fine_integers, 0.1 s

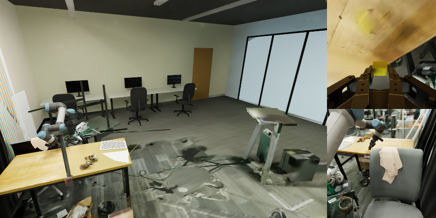R 452 562 35, -60 -2 -80, 3 -100 0, 25. Camera 1218 2457 1076, -80 -50 -33, -53 85 0
45155,56173,3454,29705,473,-9983,2509

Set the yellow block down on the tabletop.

45004,56514,3349,29728,252,-9963,30
